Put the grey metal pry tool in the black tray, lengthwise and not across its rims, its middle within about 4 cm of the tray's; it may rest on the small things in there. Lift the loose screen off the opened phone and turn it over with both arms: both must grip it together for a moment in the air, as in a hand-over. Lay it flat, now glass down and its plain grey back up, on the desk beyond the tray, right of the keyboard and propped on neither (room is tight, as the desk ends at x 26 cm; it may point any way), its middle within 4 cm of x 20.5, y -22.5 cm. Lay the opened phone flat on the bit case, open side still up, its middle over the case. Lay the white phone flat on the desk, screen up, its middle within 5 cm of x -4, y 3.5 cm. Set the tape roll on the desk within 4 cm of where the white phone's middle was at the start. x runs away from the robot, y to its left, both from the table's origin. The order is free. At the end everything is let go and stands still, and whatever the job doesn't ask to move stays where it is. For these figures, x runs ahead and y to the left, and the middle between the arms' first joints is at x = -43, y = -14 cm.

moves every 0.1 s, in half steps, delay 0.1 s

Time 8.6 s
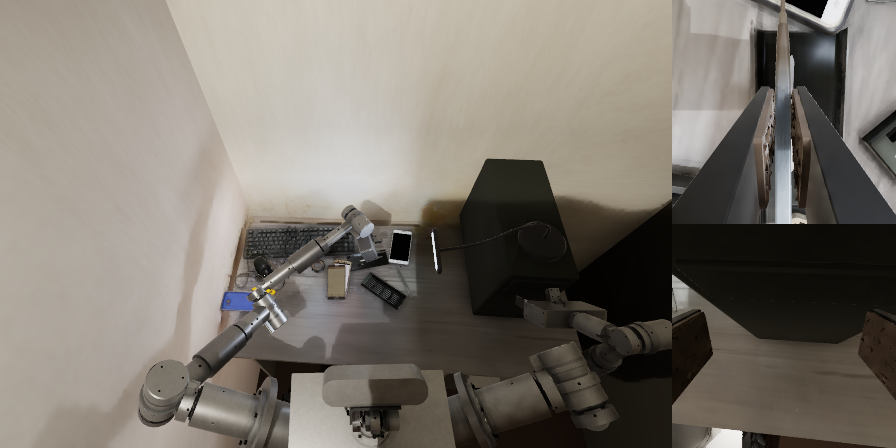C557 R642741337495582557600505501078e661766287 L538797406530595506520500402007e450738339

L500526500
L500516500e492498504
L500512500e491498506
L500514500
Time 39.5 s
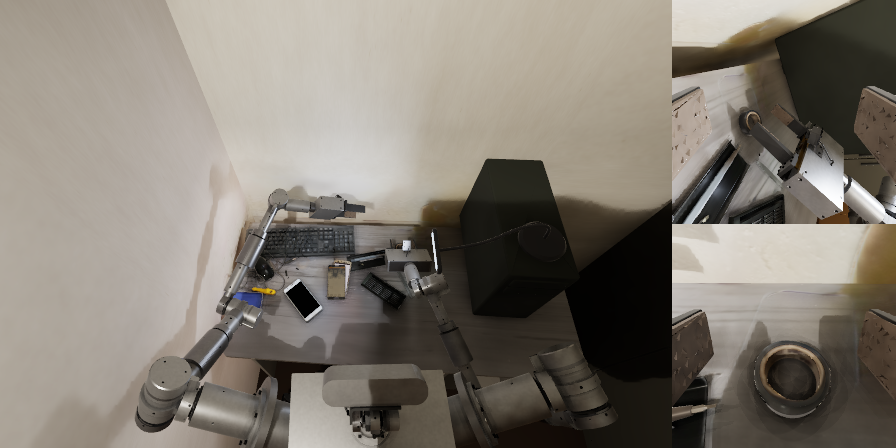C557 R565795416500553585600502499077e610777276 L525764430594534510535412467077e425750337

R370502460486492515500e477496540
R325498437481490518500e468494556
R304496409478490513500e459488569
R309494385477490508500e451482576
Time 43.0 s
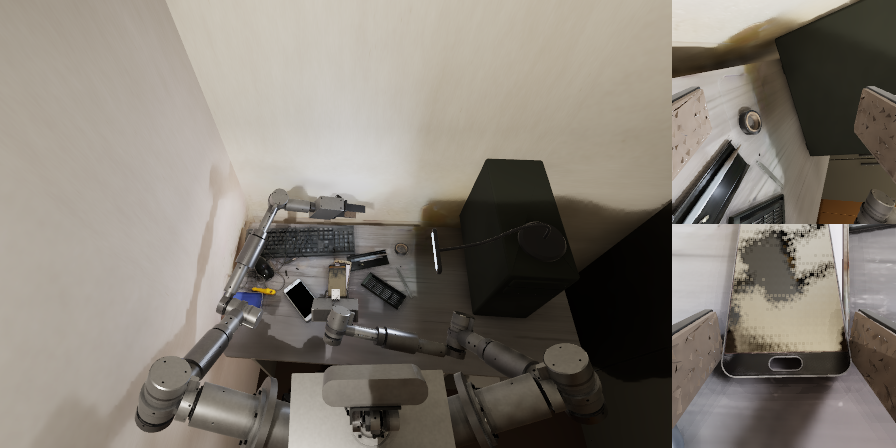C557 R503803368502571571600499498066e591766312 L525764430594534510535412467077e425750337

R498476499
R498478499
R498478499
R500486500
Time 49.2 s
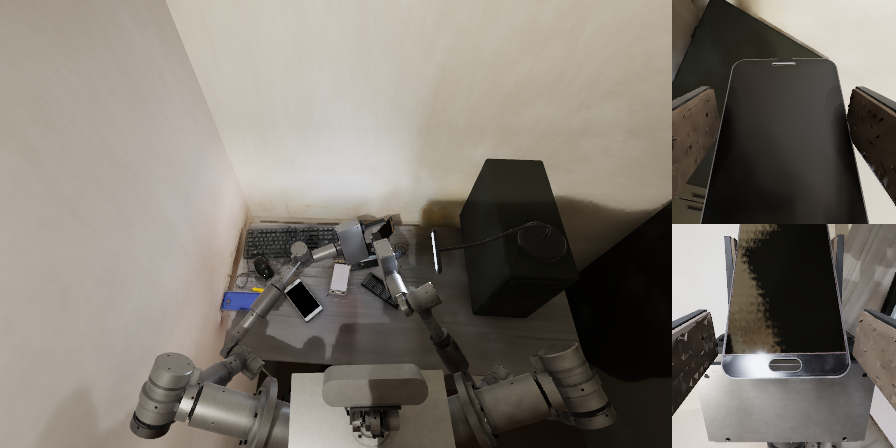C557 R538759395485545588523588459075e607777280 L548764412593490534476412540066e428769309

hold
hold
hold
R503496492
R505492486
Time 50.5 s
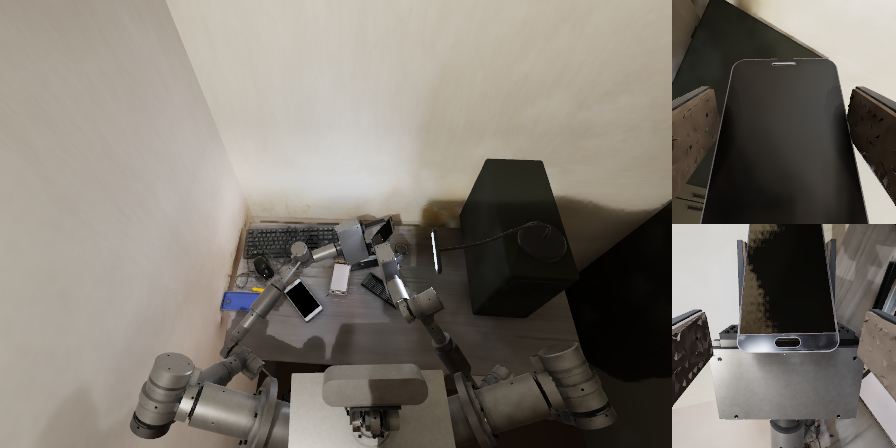C557 R538756390485544588524588460077e608777280 L548764412593490534476412540066e428769309

R496476495
R498486499e503500520
R498496499e508500516
R500498500
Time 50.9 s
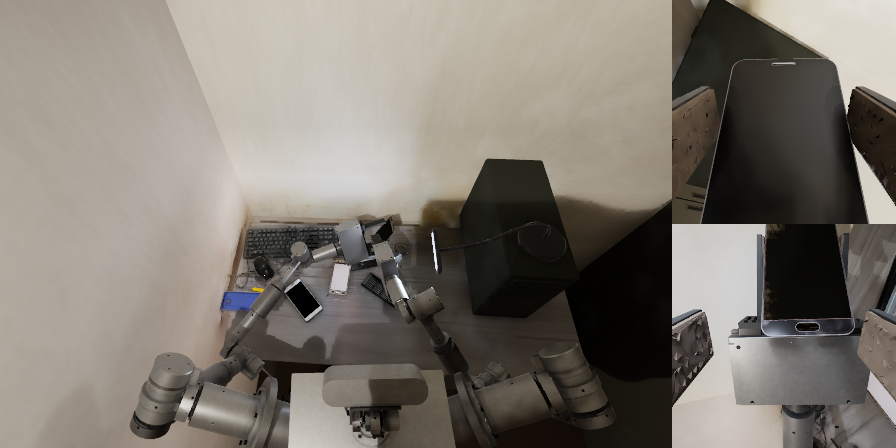C557 R537751388484544588523588460077e606777282 L548764412593490534476412540066e428769309

hold
hold
L503504500503500502490e500500503
L511510498513502510490e501496508
L520522497524504521490e504490518
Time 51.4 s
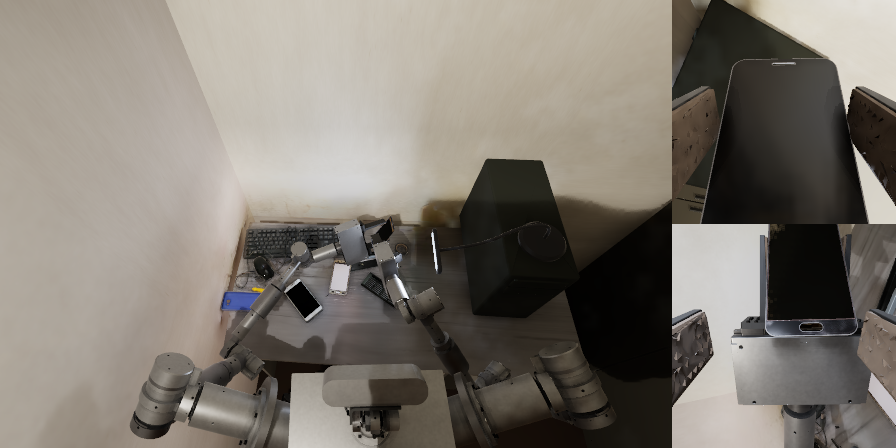C557 R537751388484544588523588460077e606777283 L548765412594491534477410538066e428769310

L528530496537508530490e507486528
L532540497550512537490e509480534
L533546499559514541490e512476541
L530552503565516546490e512472544
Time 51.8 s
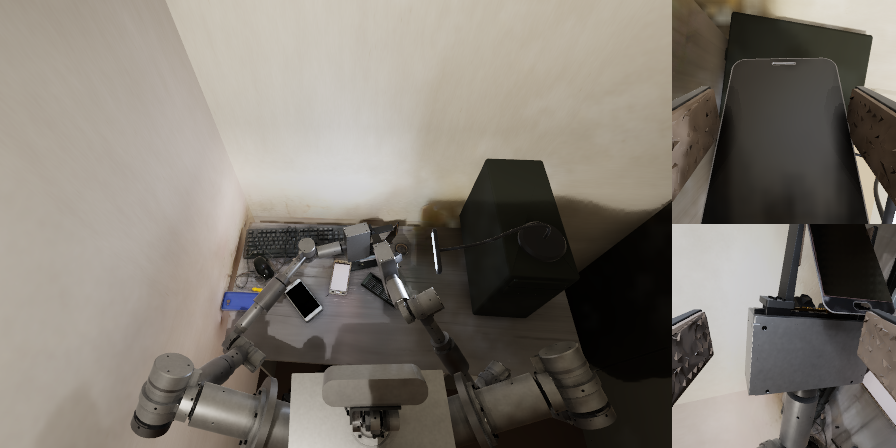C557 R537751388484544588523588460077e606777283 L554772411596504527502400509066e429765315

L524556508570520550490e515468546
L514556518573524552490e517464548
L505554526575526553490e517460548
L496548532573528552490e518460546
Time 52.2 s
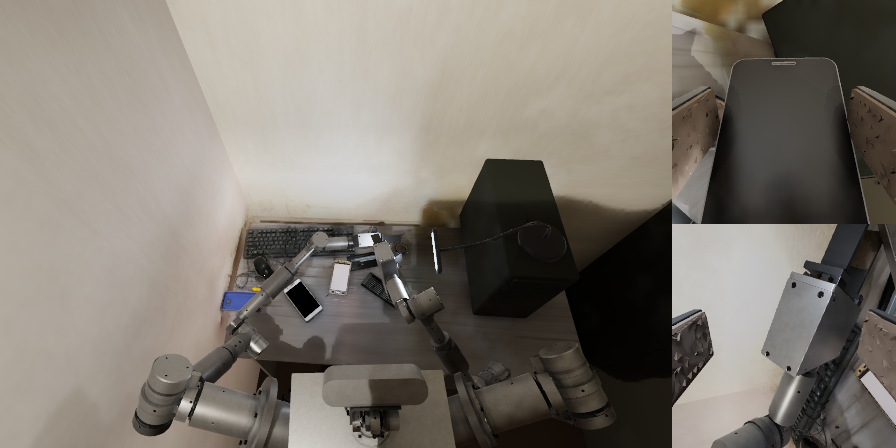C557 R537751388484544588523588460077e606777283 L558785413594528520534417455066e432759325

L487544538569530551490e518460543
L479536544564530548490e517460540
L477526548559528544490e515462534
L477518545550524540490e514468528
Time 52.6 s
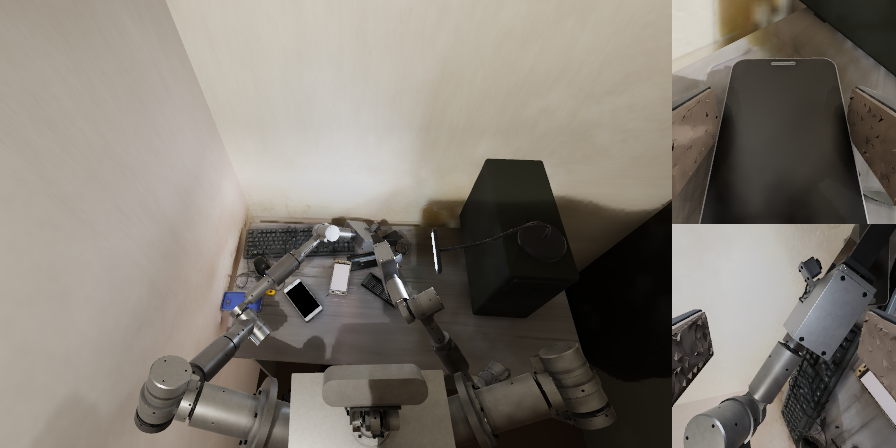C557 R537751388484544588523588460077e606777283 L554795422582553521541472413066e436750334

L476512539541520533490e510472523
L480506530529516524490e508480516
L488504519516510515490e506488509
L497500508505502504490e502494504
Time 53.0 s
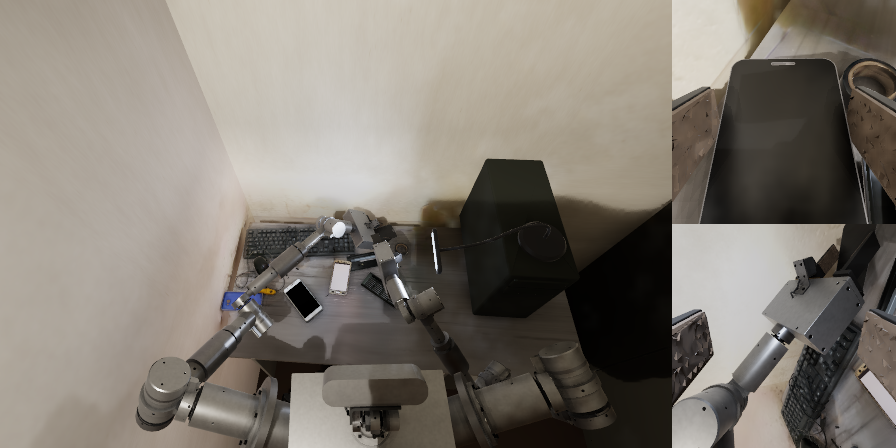C557 R537751388484544588523588460077e606777283 L550797428574562525533498406066e438746337

hold
hold
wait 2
L506510499
L513518500501502498490
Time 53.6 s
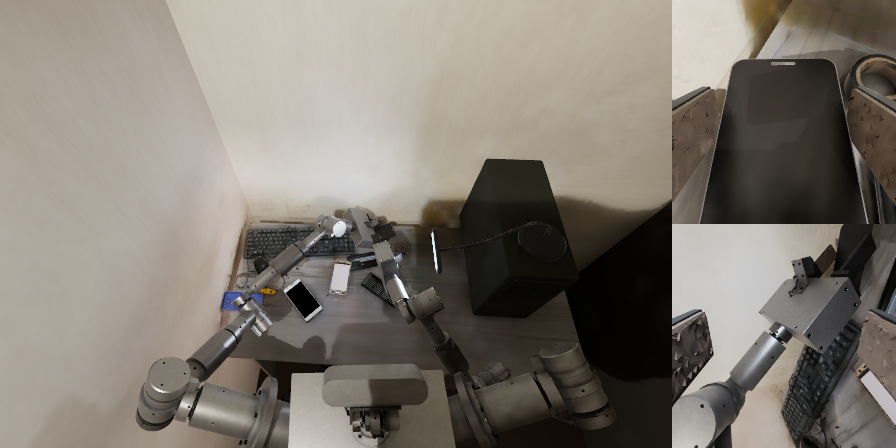C557 R537751388484544588523588460077e606777283 L550797429573563526533500405066e438745338

L509522502
L507522498
L503518500
L500516500
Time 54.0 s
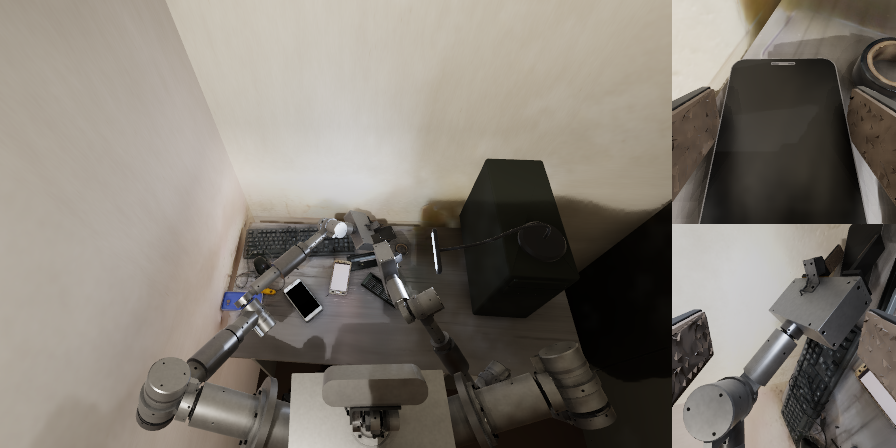C557 R537751388484544588523588460077e606777283 L551802429574563525532501405066e440745337

L500512500
L500510500
L500504500501500498514
L500500500501500498512
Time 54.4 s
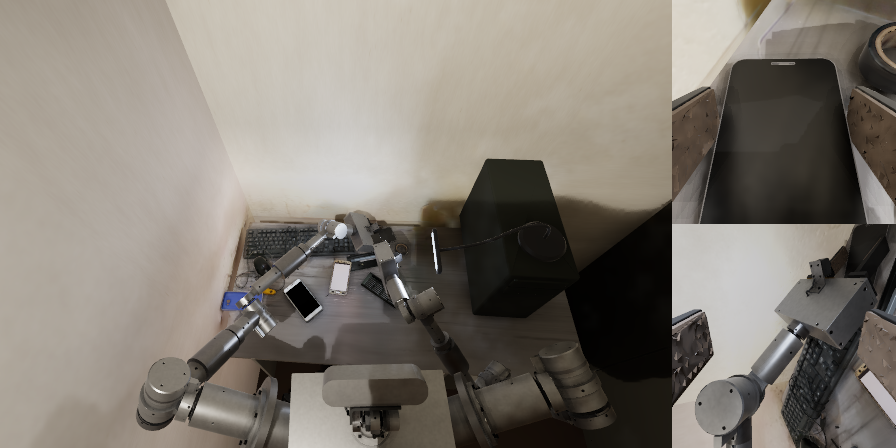C557 R537751388484544588523588460077e606777283 L551804429574562526532501405071e441745337

L500502500500500500506
hold
hold
hold
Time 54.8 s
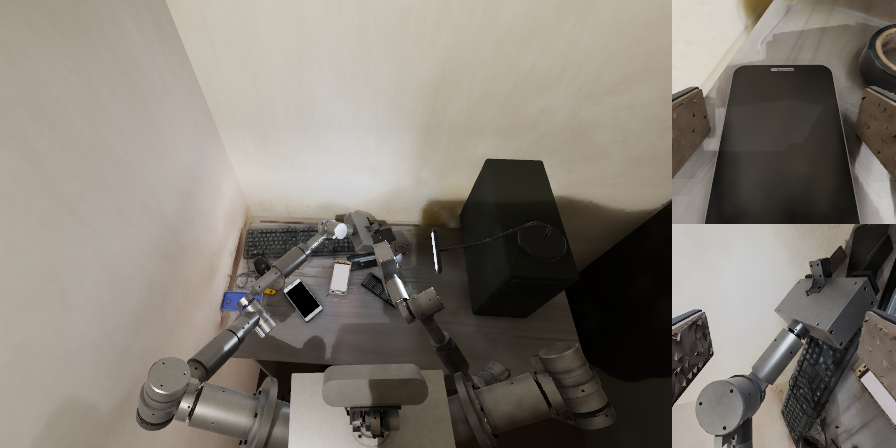C557 R537751388484544588523588460077e606777283 L551804429574562526532501405078e441745337

L496490502
L489482504499498502500
L492478504
L498474503
L500474500
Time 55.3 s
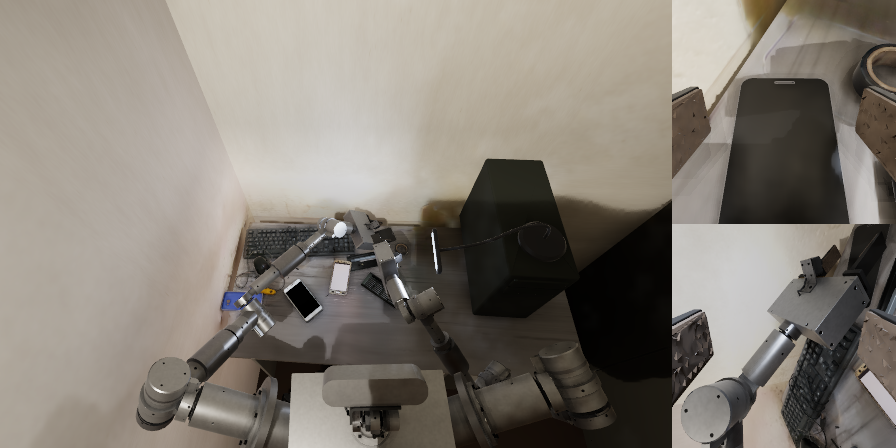C557 R537751388484544588523588460077e606777283 L551800429574562526532500405078e440745338

L500474500
L499474502
L502474501
L502482501
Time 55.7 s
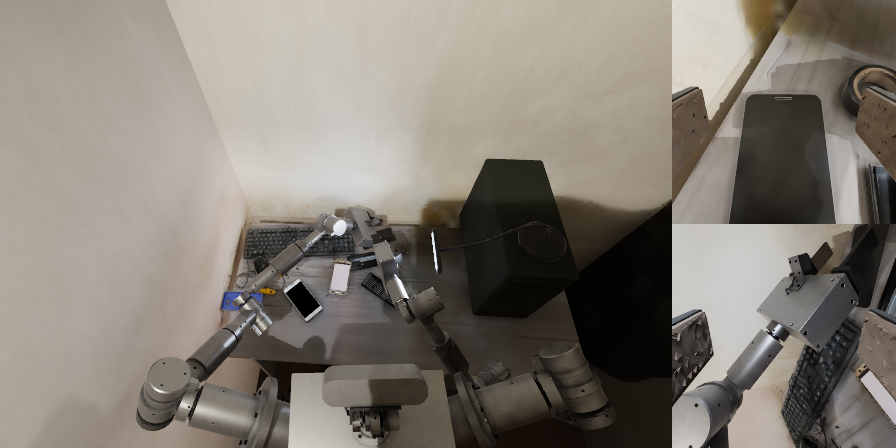C557 R537751388484544588523588460077e606777283 L551795429574562525533500405078e438745338

L500494500
hold
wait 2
R490508500498496496500e498500503
R468530499495490486500e489498514
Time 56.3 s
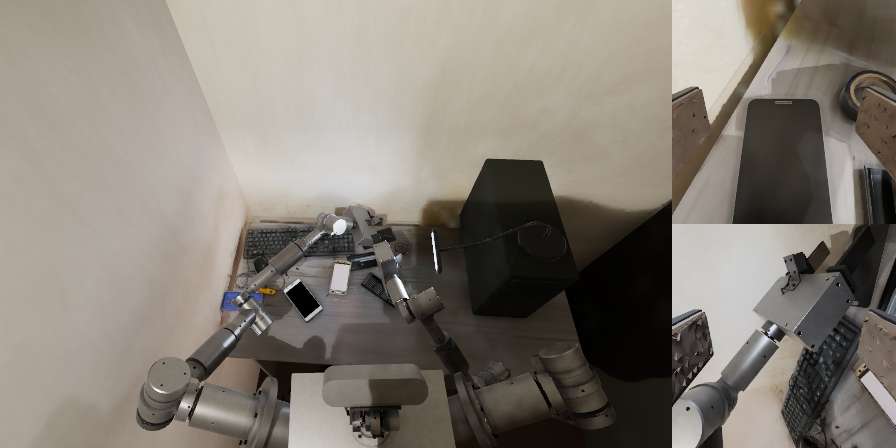C557 R537752388484545588524588460077e606777283 L551793429574562526532500405078e438744338

R441556499491484471500e479494529
R419578495487478458500e465488544
R408590489487472448500e457484551
R409596482488468439500e453480553
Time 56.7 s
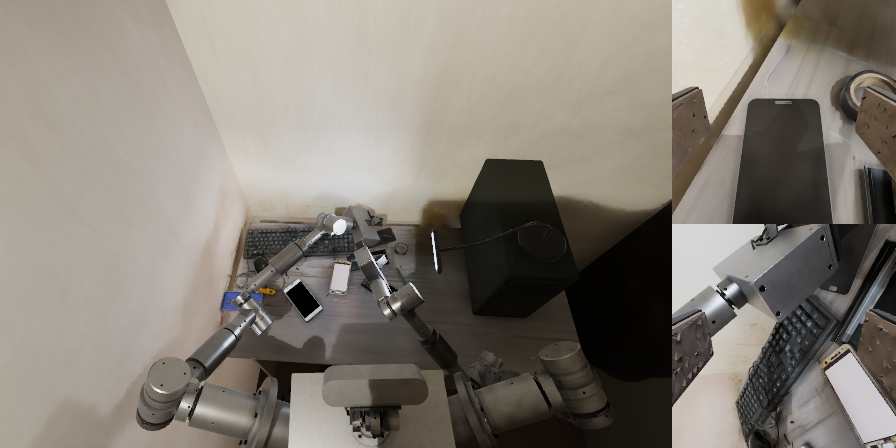C557 R525766388486555582551575459077e601775290 L551793429574562525532500405078e438744338

R418596479487466433500e449474555
R431590479489466432500e446472552
R450578483493470432500e450470547
R468564486495474436500e454470538
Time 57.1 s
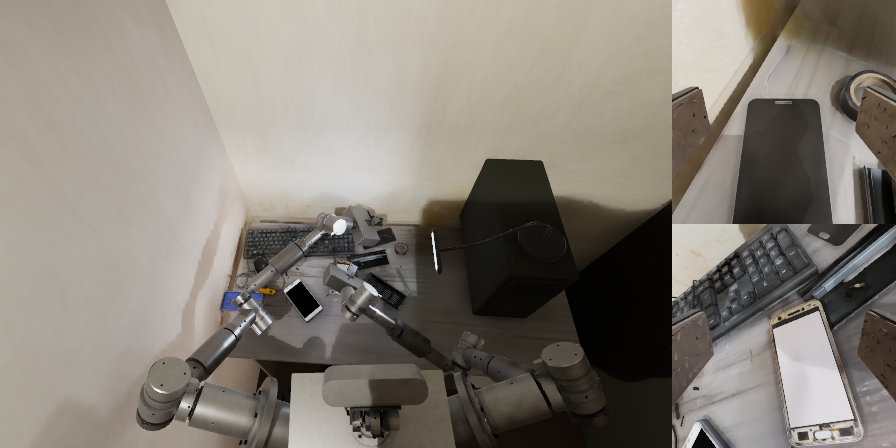C557 R509786384497567575588536471077e591770300 L551793429574562525532500405078e438744338

R483546492497478448500e462474531
R492530497497486460500e472480524
R497516500498492476500e482486514
R497504500502496491500e494494505
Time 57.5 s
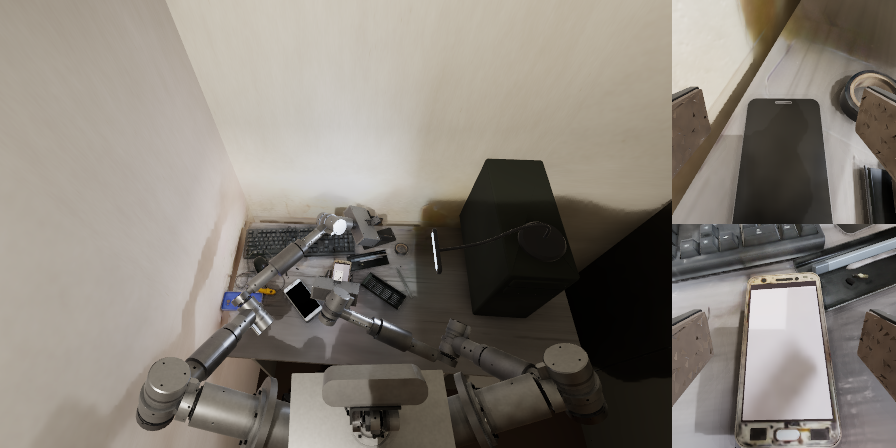C557 R506796382511568573599502483077e584765306 L551793429574562525532500405078e438744338

hold
hold
hold
hold
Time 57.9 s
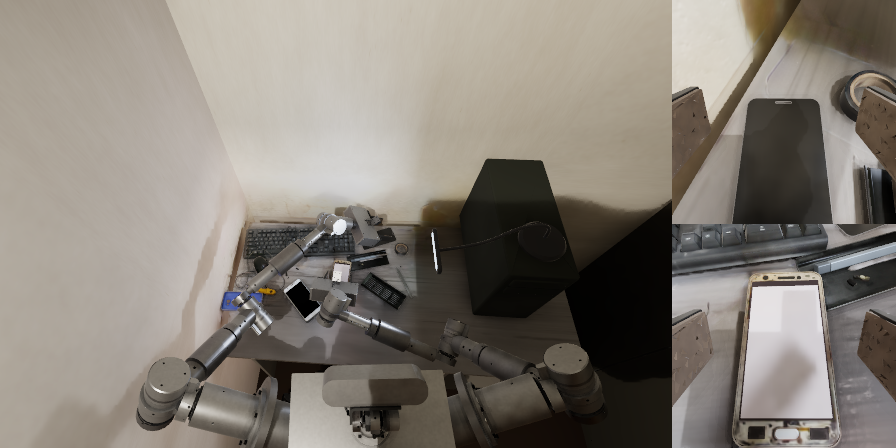C557 R506796382512567574599500484077e584765307 L551793429574562525532500405078e438744338

R504510505
R506518512
R505520514
R502518511e504496518
R501518508e506494519
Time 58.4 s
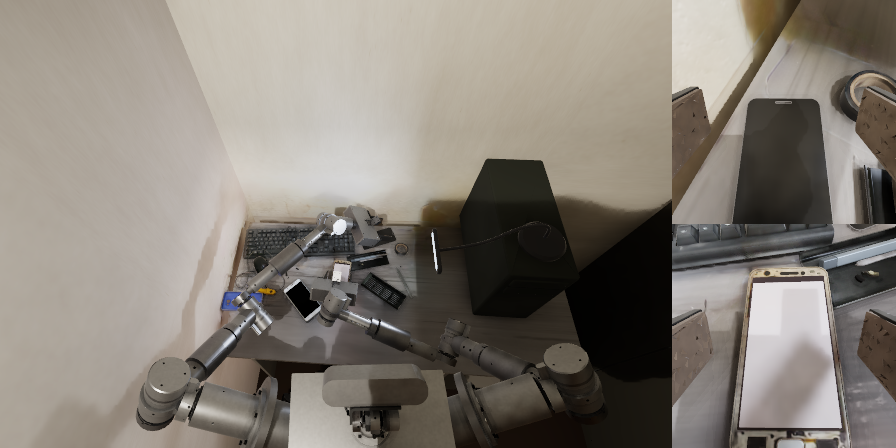C557 R506799383511567573599501485077e584765307 L551793429574562525532500405078e438744338

R501516508
R500516503
R500516500
R498512499
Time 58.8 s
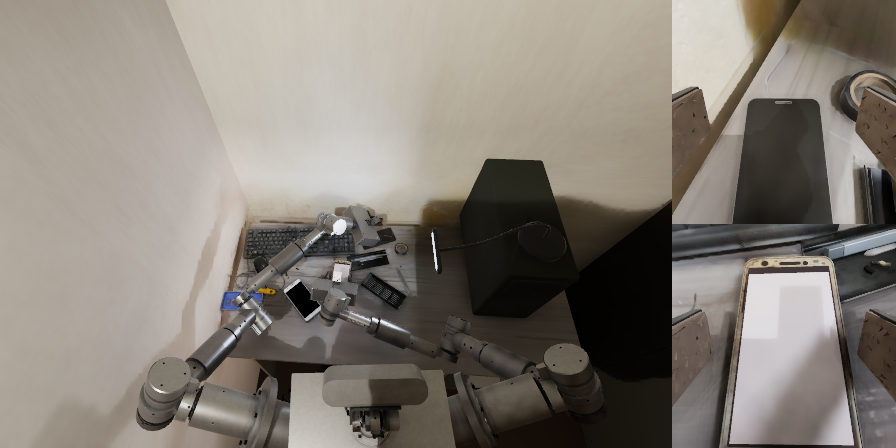C557 R506803384511567574599501485077e585765309 L551793429574562525532500405078e438744338

R498510499
R500506500500500500479e502496511
R500502500500500500479e502496511
R499498502500500500490
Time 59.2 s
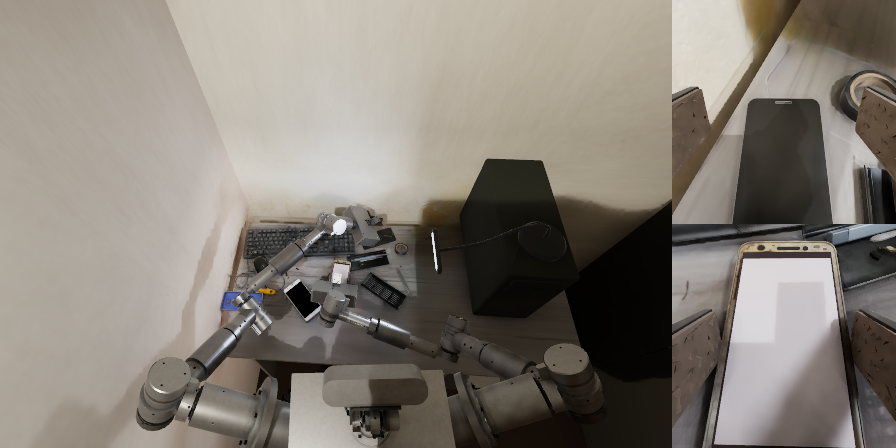C557 R506805384511567573599500485067e585765309 L551793429574562525532500405078e438744338

R500498500500500500491
R500500500500500500491
R500488503
R500476503
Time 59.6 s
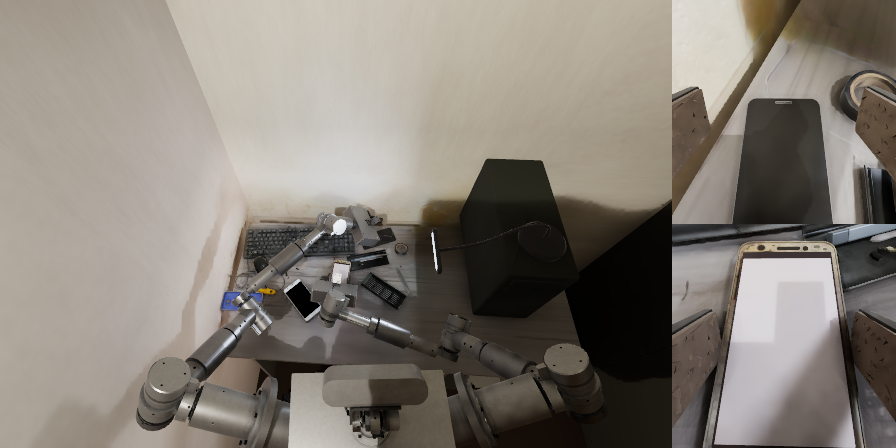C557 R506804384511567573599500485067e585764310 L551793429574562525532500405078e438744338

R499480502
R500482500
R500476500
R499472502
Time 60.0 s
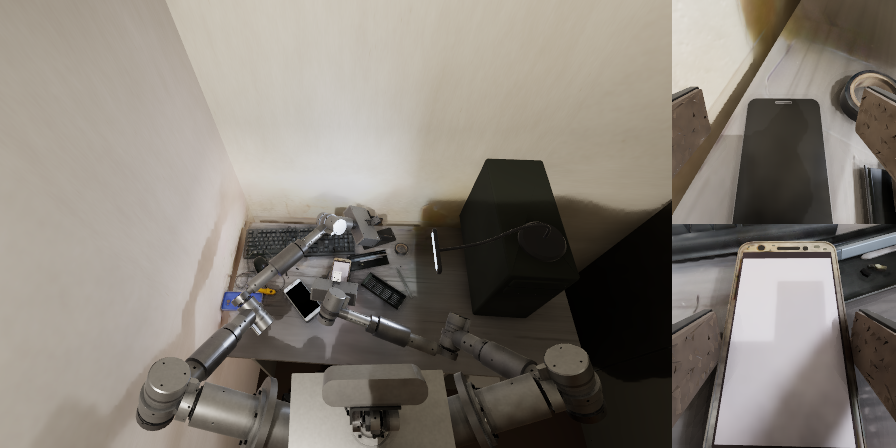C557 R506800384511567573599500485067e585764311 L551793429574562525532500405078e438744338

R499472502
R500474500
R500474500
R500472500
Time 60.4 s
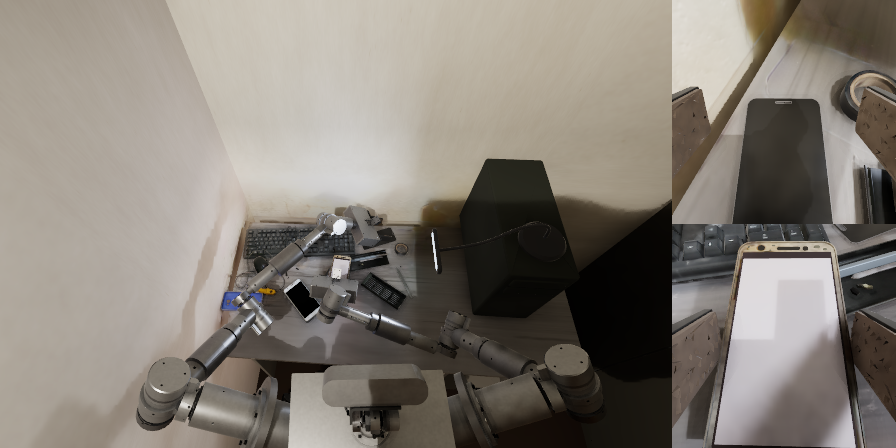C557 R506794384511567573599500485067e584763312 L551793429574562525532500405078e438744338

R498472499
R498484499
R499494502
hold
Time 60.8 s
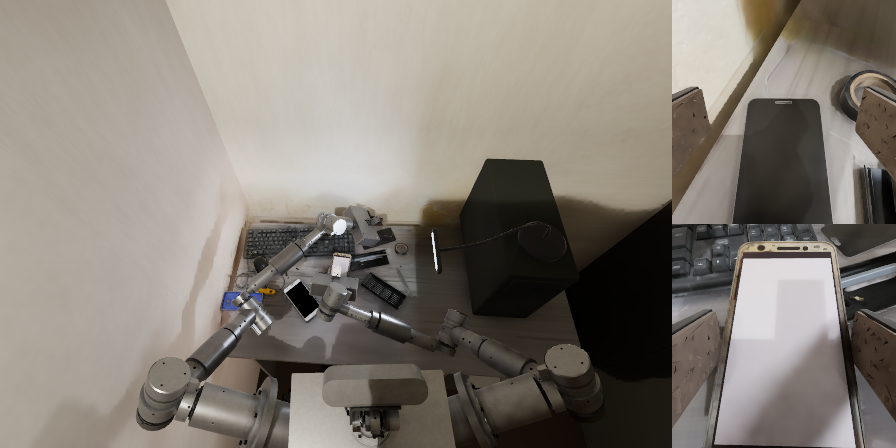C557 R506791384511567573599500485067e584762313 L551793429574562525532500405078e438744338

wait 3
R505500504e508502503
R521502516499494502490e532510511
R540506530499488504490e566518519
R561510535501484506490e595524523
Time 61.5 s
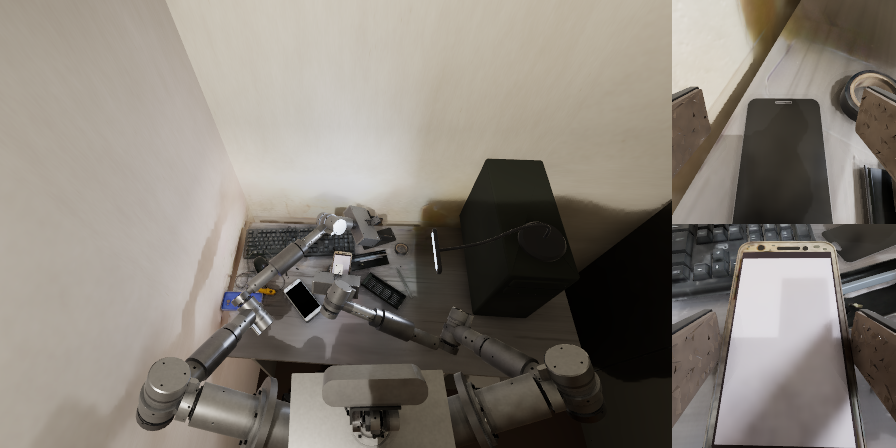C557 R508790386508567573599501488067e589763315 L551793429574562525532500405078e438744338

R577508530501480506490e622524521
R588508516500474503490e642522514
R593510492502470501490e655516503
R592514466501466498490e662506491
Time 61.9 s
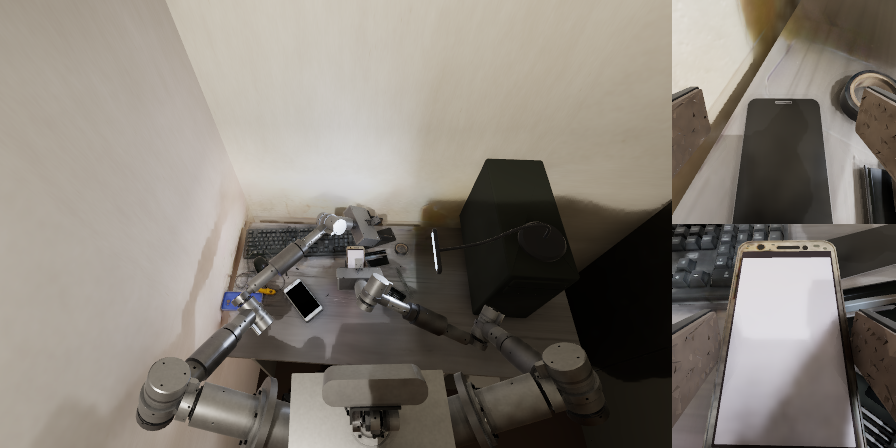C557 R526791390490566574600505508067e618767318 L551793429574562525532500405078e438744338

R586514444501466496490e656496481
R577512430499468494490e641488475
R562512427496470495490e619482471
R548510436496476495490e591482475
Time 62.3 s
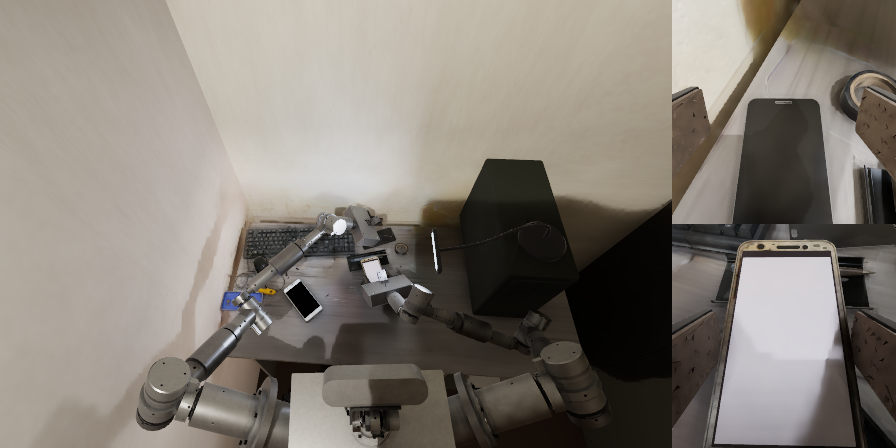C557 R539793379476567570595503530067e643767315 L551793429574562525532500405078e438744338

R531506458498486496490e555486483
R512502484e522494494
R504502498
hold
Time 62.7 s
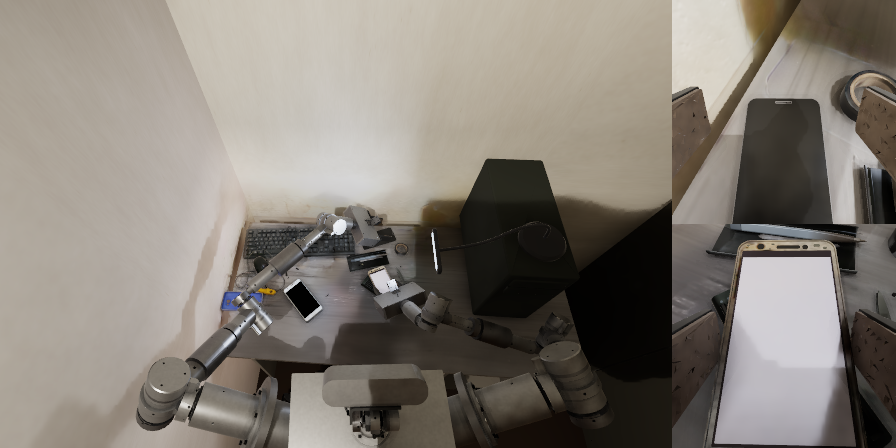C557 R546795372472569567592500538067e654765312 L551793429574562525532500405078e438744338

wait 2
R496510499
R496522499
R497526500500502503490
R500526500
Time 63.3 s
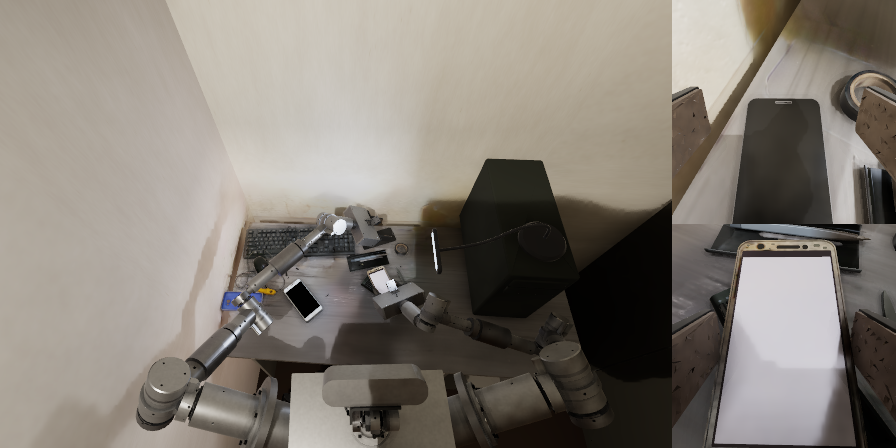C557 R545798372472568568593501538067e655765311 L551793429574562525532500405078e438744338

R501522498
R500518500
R500514500
R500510500
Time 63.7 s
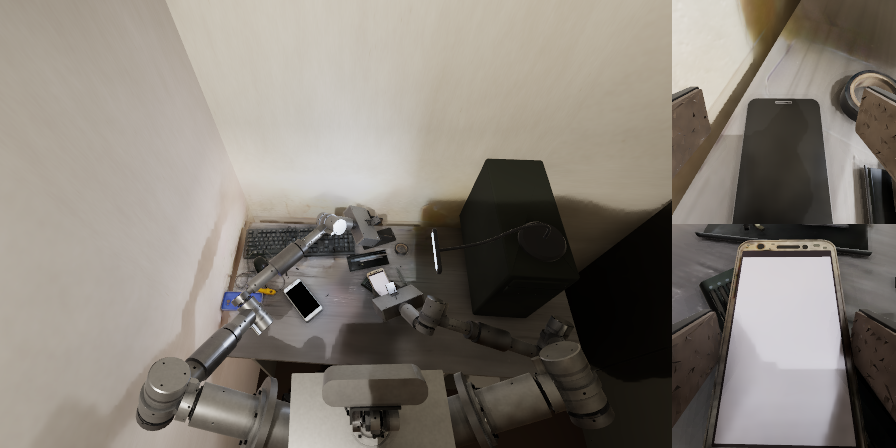C557 R545801372472568568593501537067e655765310 L551793429574562525532500405078e438744338

R500504500500500500514
R500500500500500500512
R500500500500500500505
hold
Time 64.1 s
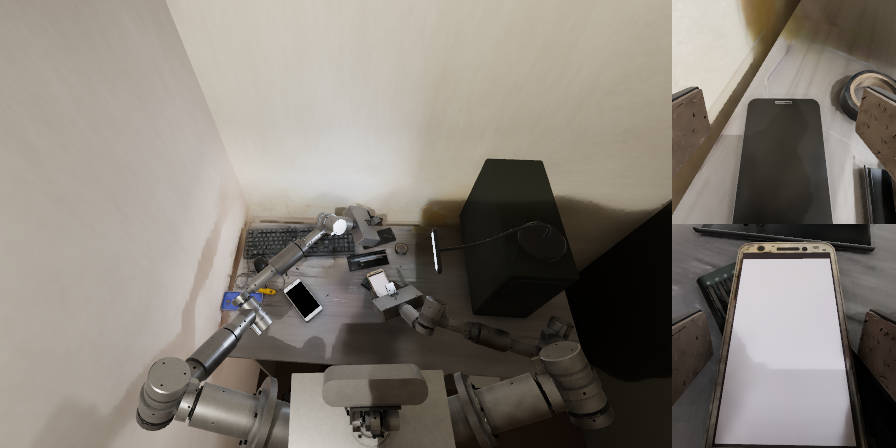C557 R545802372472568568593501538077e655765310 L551793429574562525532500405078e438744338

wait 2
R500488500
R500478503
R499476502
R499476502
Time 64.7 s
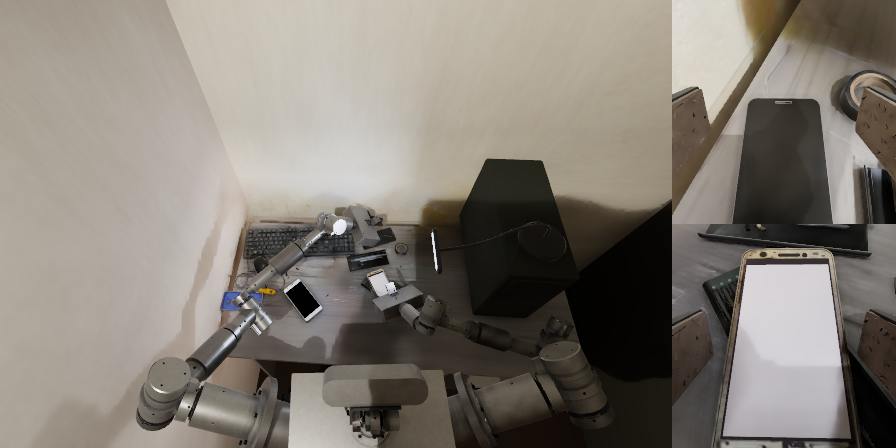C557 R545800372472568568593501538077e655765310 L551793429574562525532500405078e438744338

R500476500
R500476500
R498476499
R498476499
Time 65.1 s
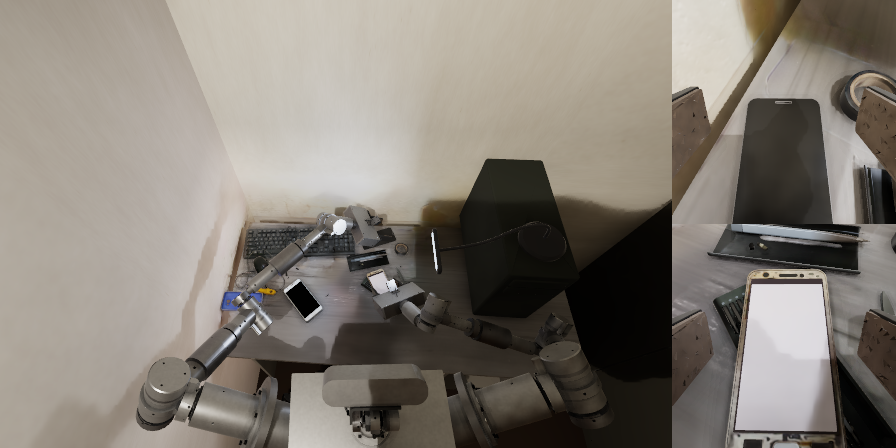C557 R545795372472568568593501537077e654765312 L551793429574562525532500405078e438744338

R500486500
hold
hold
hold
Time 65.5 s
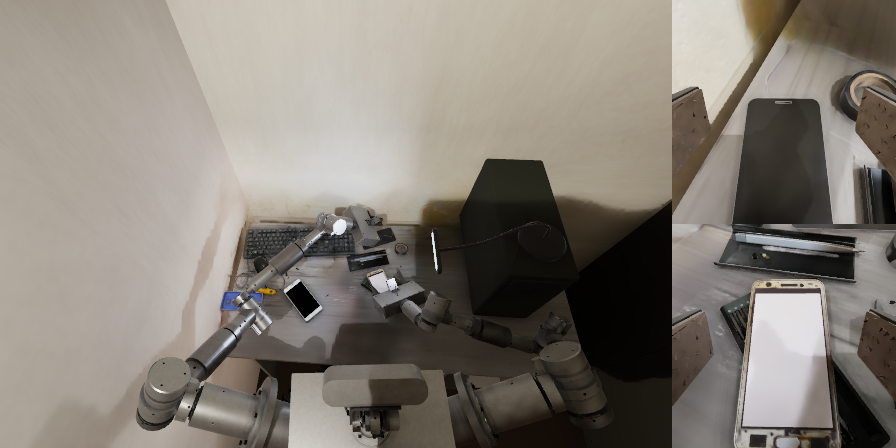C557 R545792372472568568593501538077e653765313 L551793429574562525532500405078e438744338

hold
hold
hold
hold
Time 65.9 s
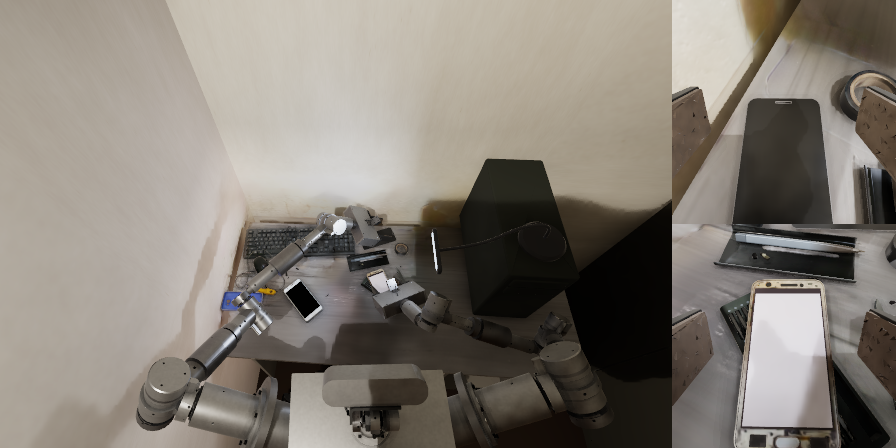C557 R545792372472568568593501538077e653765313 L551793429574562525532500405078e438744338

hold
hold
hold
hold
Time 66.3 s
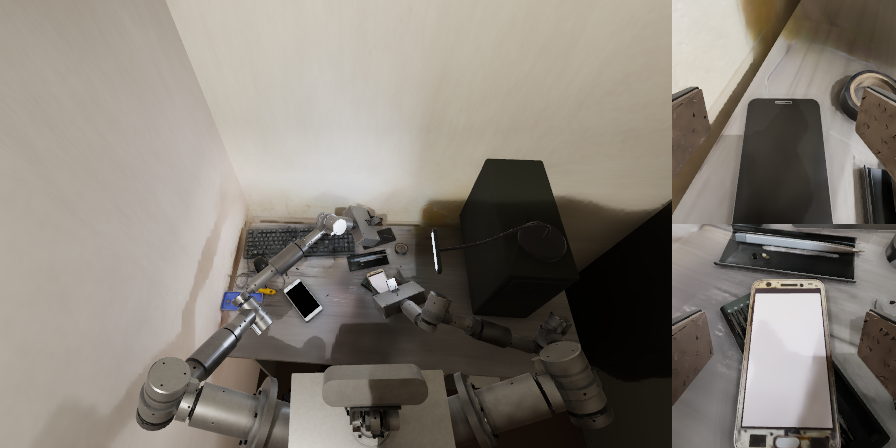C557 R545792372472568568593501538077e653765313 L551793429574562525532500405078e438744338

hold
hold
hold
hold
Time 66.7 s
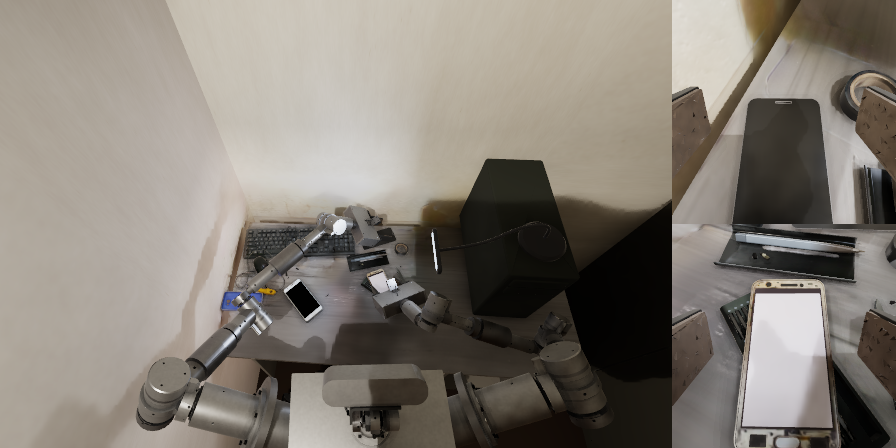C557 R545792372472568568593501538077e653765313 L551793429574562525532500405078e438744338

done
